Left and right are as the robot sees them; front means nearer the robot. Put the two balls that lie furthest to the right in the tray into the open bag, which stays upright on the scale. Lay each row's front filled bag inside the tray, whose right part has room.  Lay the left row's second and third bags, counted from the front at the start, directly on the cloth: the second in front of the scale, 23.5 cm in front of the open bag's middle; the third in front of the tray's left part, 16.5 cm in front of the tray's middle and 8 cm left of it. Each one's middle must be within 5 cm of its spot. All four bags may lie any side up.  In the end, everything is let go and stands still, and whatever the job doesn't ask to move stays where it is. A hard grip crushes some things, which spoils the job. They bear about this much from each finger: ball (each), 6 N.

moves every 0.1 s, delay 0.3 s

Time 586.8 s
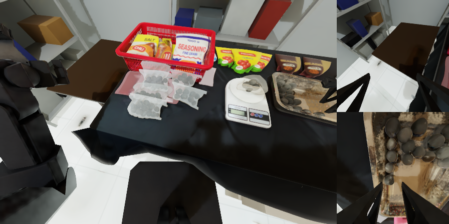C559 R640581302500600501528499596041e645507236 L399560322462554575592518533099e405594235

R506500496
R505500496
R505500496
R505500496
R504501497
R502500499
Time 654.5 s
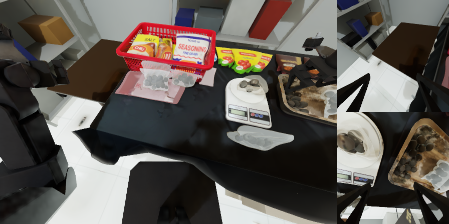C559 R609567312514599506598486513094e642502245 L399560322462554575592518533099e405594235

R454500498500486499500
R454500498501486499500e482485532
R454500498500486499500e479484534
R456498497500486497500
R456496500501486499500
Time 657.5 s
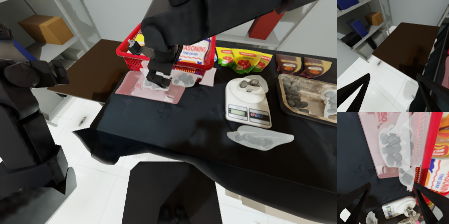C559 R497566327508596528531471591094e563484307 L399560322462554575592518533099e405594235

R480500502501495499500e480497499
R482501500501495500500e482497498
R487500500500496500500
R491500500500497499500
R491500500
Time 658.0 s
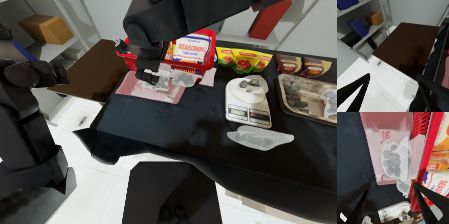C559 R488566330506595530524470592094e554484307 L399560322462554575592518533099e405594235

R490500498500497499500
R490500498500496499500
R491500499500497500500
R494500498
R496500497
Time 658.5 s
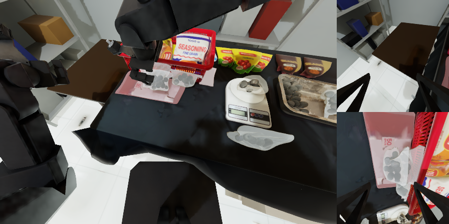C559 R484566330505595530520470593094e551484307 L399560322462554575592518533099e405594235

R497499497
R497499497
R497499497
R497500496
R498500496
R499500497
hold
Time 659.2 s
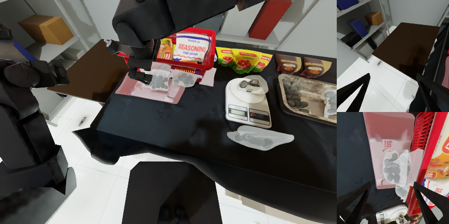C559 R483566331505595530519470593094e549484307 L399560322462554575592518533099e405594235

hold
R504506505
R508511511500501500500
R510520515
R509531516
R508530512
R506522508e506526508
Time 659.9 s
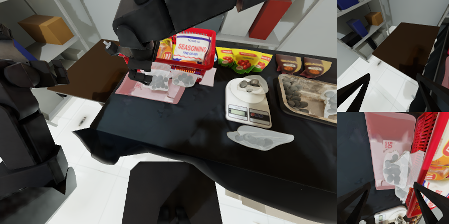C559 R482569332504595531517469593094e549486308 L399560322462554575592518533099e405594235

R504516505e507523507
R502518500498502501500
R503511497498502501500
R502507493497502501500
R501506488495501501500
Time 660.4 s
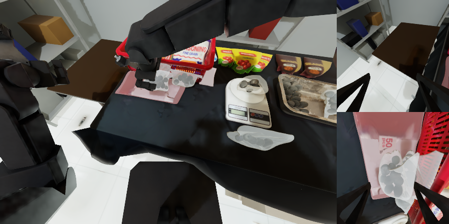C559 R484580334505595530516469594094e549494311 L399560322462554575592518533099e405594235

R500506484494501501500e507511503
R500510484492500501500e508515504
R501513487491499502500
R504514493492501502500
R505511500494502501500
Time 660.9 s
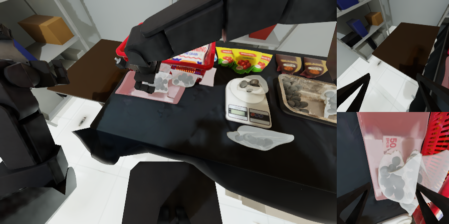C559 R482581331504597526518474595095e549497312 L399560322462554575592518533099e405594235

R505509504495502501500
R504509506495503501500
R505510506495503501500
R505508507497503501500
R505505506498503501460
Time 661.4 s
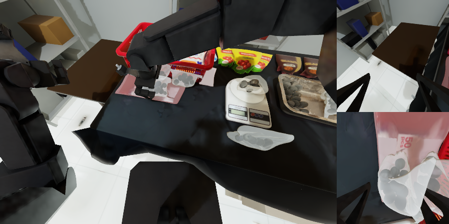C559 R482586327503599515516484597095e550502313 L399560322462554575592518533099e405594235

R505502505499503501460
R505502504499503501460
R504502504499502501460
R504502503499502501460
R504502504499502500460
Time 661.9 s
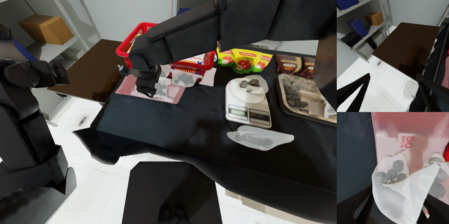C559 R483588328503599513517487598068e551504313 L399560322462554575592518533099e405594235

R504502502
R502501502
R501501501
hold
hold
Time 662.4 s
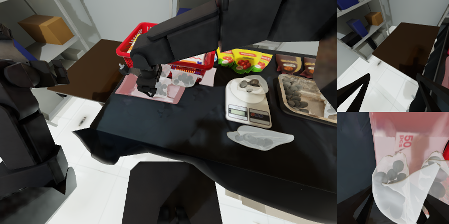C559 R483587329502599512518488598068e552504313 L399560322462554575592518533099e405594235

R499488495
R498474489
R501465484
R502458482502497502490
R515465482502497501490
R526475481
R529482481500498500490e526473491
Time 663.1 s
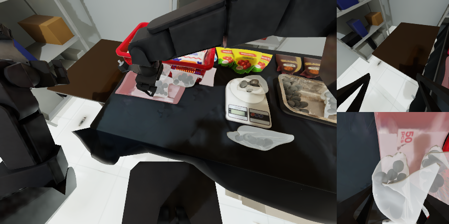C559 R484579325502599510522490597068e556500312 L399560322462554575592518533099e405594235

R530484482e525474490
R533485485503498499490
R535490485
R535491484
R533488485502498499490
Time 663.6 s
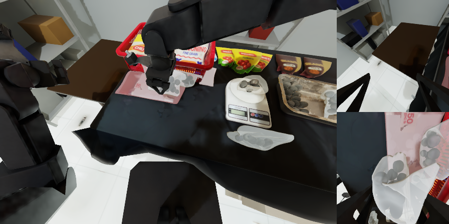C559 R496572319501600509523491597068e567491309 L399560322462554575592518533099e405594235

R533488485
R533489485
R534490484
R533490485502499500490
R534490485
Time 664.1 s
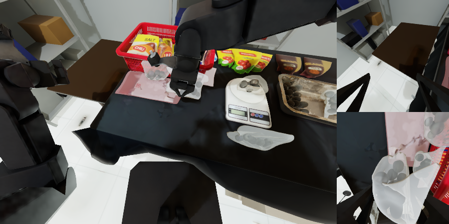C559 R515569313502600509525490596068e585487303 L399560322462554575592518533099e405594235

R534491484
R533491485
R533491485501499499490
R533491485
R533492486502499500490
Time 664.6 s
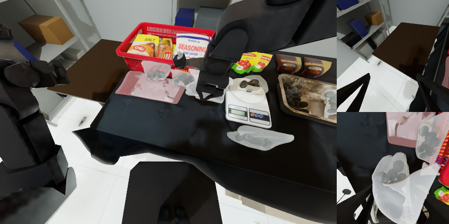C559 R532567308501600510527490596068e602485294 L399560322462554575592518533099e405594235

R533493486
R534493485502499499490
R532493486e534508466
R532493486501499500490e534511463
R531494485501500501490
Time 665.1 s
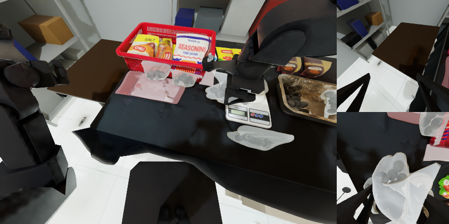C559 R549566303502599510528490595068e618486280 L399560322462554575592518533099e405594235

R531495487
R530494487
R532494488502500500490
R531494489e524518455
R531495490e521520455
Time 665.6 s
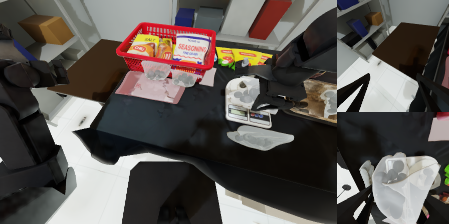C559 R566565297503600509529490595068e633492261 L399560322462554575592518533099e405594235

R531495491503500501490
R532498492
R533497494502503500490
R534496495503502500490
R534495495503502500490
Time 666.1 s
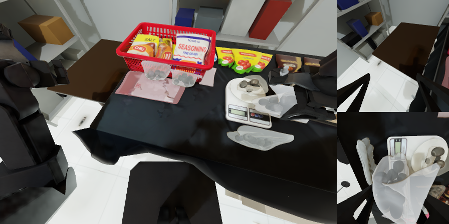C559 R581564290502600509528491596068e642500242 L399560322462554575592518533099e405594235

R534496495503503500490
R534495496503502500490
R533495496503502500490
R534496497503503500490
R534496496503502500490
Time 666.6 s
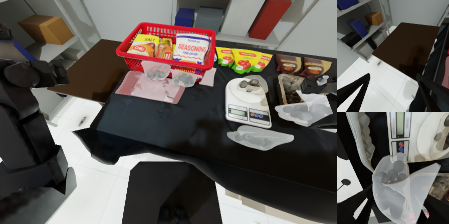C559 R600566284503600508529492595067e646509221 L399560322462554575592518533099e405594235

R534496496503503501490
R534498495503503501490e496498477
R534503493e496493481
R535506491500503498490
R524511498502503499490
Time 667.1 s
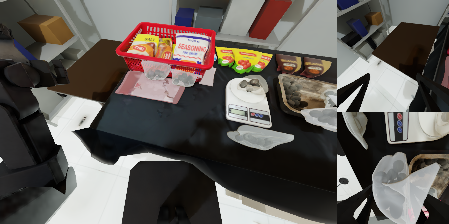C559 R616565280501599511532489594067e645514208 L399560322462554575592518533099e405594235

R516520500
R505526500
R501525502e501496504
R498522503e501494507
R498520500
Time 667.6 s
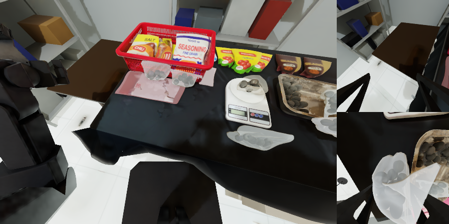C559 R627575276504599510534489594067e644513203 L399560322462554575592518533099e405594235

R496516503
R495509503
R495506505
R495506506501497500490
R495506506501497500490
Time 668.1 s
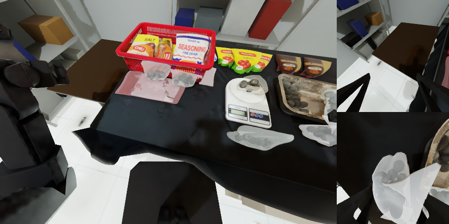C559 R628585275504599509536490593067e644512203 L399560322462554575592518533099e405594235

R496505507
R496504507
R496504507
R496505507
R496502508
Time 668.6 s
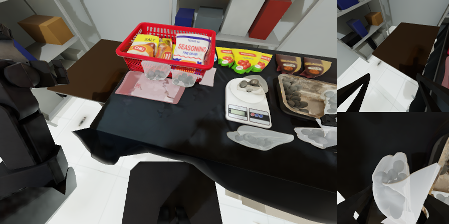C559 R628589275503599510536490593067e644512204 L399560322462554575592518533099e405594235

R495500507
R496499506
R496499506
R496499506e501495508
R496499506e501495508
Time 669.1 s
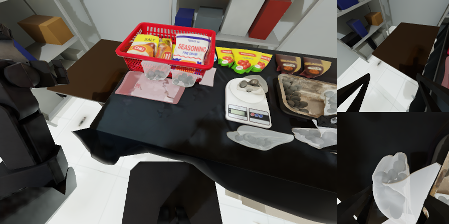C559 R628590275503599510536489593067e645512205 L399560322462554575592518533099e405594235

R496499504
R497498504
R496499503
R498499503
hold
hold
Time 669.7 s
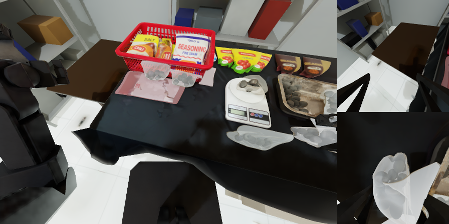C559 R628590277503599511535489593067e645511207 L399560322462554575592518533099e405594235

hold
hold
R499500500500500500522
R499500500500500500522
R499500500500500500520
R499500499500500500505
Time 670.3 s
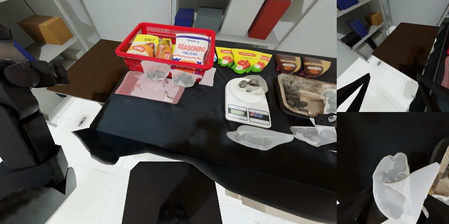C559 R628590277503599511534489593067e645511207 L399560322462554575592518533099e405594235

hold
hold
hold
R500485499
R501469499
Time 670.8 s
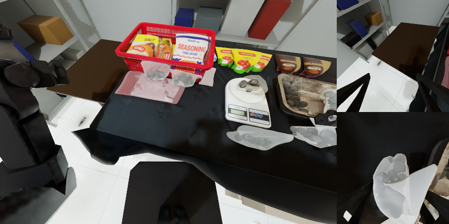C559 R627590277503599511534488593087e645511207 L399560322462554575592518533099e405594235

R502460503
R504460501
R505462499
R505462498
R505478498e498492494
R506494499e498493496
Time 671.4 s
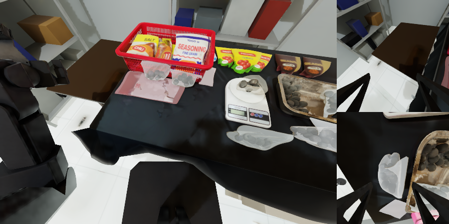C559 R626574278503599511533489594087e644510204 L399560322462554575592518533099e405594235

R506502495
R505500497
R504501497
R504501497
R503501498
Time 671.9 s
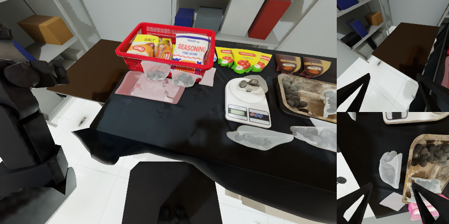C559 R626566278504599511532488594087e644508203 L399560322462554575592518533099e405594235

R503501498
R502500499
hold
hold
hold
hold
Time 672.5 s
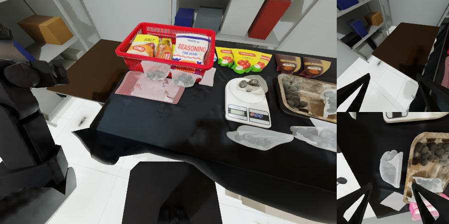C559 R627566277504599512533488593087e644508204 L399560322462554575592518533099e405594235

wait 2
R499501515499500502460
R497502530499500503460
R496503540498499503460
R494503541498498504460
R497505540498499504469
R498506538498499503484
R496508538498499503500
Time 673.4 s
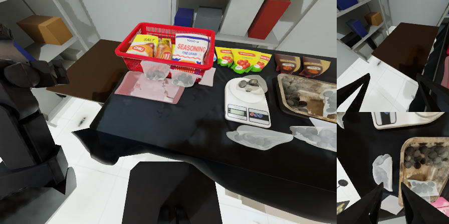C559 R626566289499599510535491593024e645508214 L399560322462554575592518533099e405594235

R495509539498499503505
R496510537498500503505
R496512538498500502505
R497513537498499502500
R497514537498499502500
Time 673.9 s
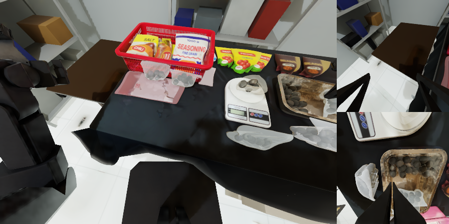C559 R625568305493599509535494593002e645508231 L399560322462554575592518533099e405594235

R497517534498500502500
R498519529
R497518523498500501500
R496516515e494513519
R497515510e497512511
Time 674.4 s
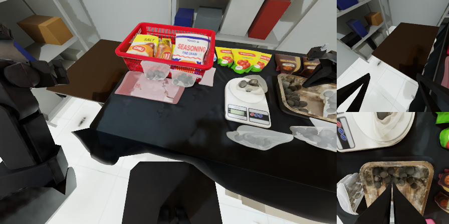C559 R625574321488599507535498594003e643510248 L399560322462554575592518533099e405594235

R496515505
R495508505
R494508504
R494508504
R495510503
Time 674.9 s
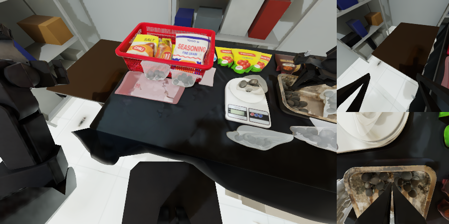C559 R625582325487599505536500593003e641514255 L399560322462554575592518533099e405594235

R495509504
R494509504
R493508504
R494506503
R494503504
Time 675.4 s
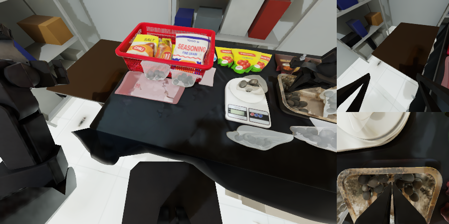C559 R625585325487599505536500593003e641515255 L399560322462554575592518533099e405594235

R494501504
R494501504
R494501504
R494502504
R495501503
R498501501
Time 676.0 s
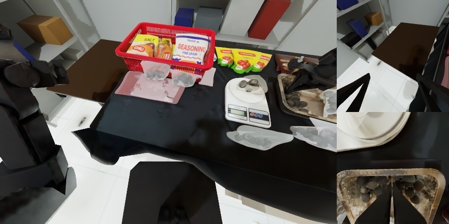C559 R625586325487599505536500593003e640515256 L399560322462554575592518533099e405594235

hold
hold
R496501502
R492501504
R489501505
R488500504
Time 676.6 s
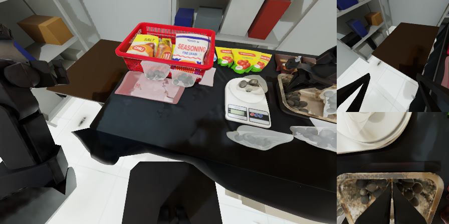C559 R624586326487599505535500594003e640516257 L399560322462554575592518533099e405594235

R489499504
R488498504
R487499504
R485499504500497501500
R483499505500497501500
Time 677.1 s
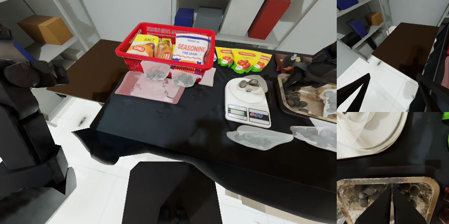C559 R622586329488599505537500593003e639516259 L399560322462554575592518533099e405594235

R482500505500497501500
R485500502500497501500
R488499501500497502500
R490499500500497501500
R491499501
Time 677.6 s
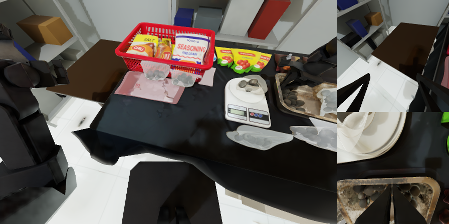C559 R620587330489599505537500593003e639516260 L399560322462554575592518533099e405594235

R491499501501497501500
R491499500501497501500
R493499500
R496499500
R498499501
hold
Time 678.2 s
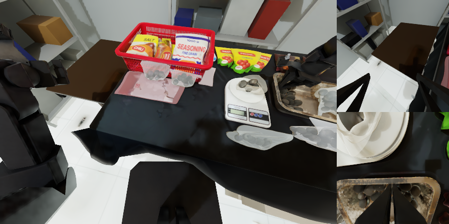C559 R618587330487599505536500593003e639516260 L399560322462554575592518533099e405594235

hold
hold
hold
hold
R506482496
